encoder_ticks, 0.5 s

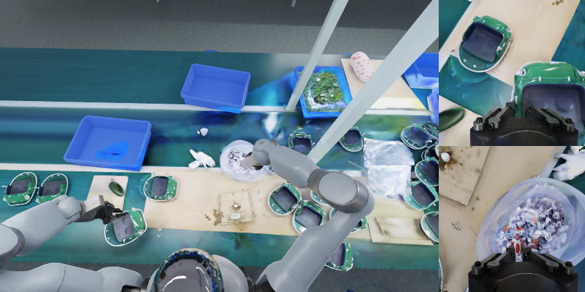R joints -116 -57 61 94 30 -7 -40, 555 -221 143, 25 2 -97, 83 51 23, 11. L joints 72 55 9 -121 -72 -13 29, 287 380 168, 16 -28 -95, -90 -43 -3, 14. Camera 77 -50 1233, 47 0 -88, 2 -100 1
726,1398,2745,3114,2387,1963,1596,11,2868,2677,2153,674,1233,1904,2376,14

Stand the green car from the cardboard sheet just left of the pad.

773,1677,2785,3312,2066,2229,1753,0,2868,2677,2153,674,1233,1904,2376,0
